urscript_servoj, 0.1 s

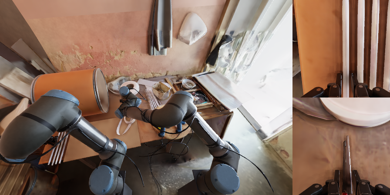R joints -36 -145 -63 -44 74 42, 681 272 20, 42 6 -90, 15 -99 0, 25. L joints -15 -113 -112 -45 91 65, 264 798 20, 1 0 -100, 18 -98 1, 19. Camera -104 74 911, 69 0 -72, -1 -100 -1
servoj([-0.6308, -2.5292, -1.1040, -0.7680, 1.2905, 0.7349]) # right
rq_move(182) # right
servoj([-0.2576, -1.9692, -1.9579, -0.7779, 1.5854, 1.1294]) # left
rq_move(199) # left

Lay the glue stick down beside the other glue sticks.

servoj([-0.6321, -2.5355, -1.1074, -0.7604, 1.2926, 0.7333]) # right
rq_move(183) # right
servoj([-0.2549, -1.9715, -1.9541, -0.7802, 1.5853, 1.1301]) # left
rq_move(182) # left
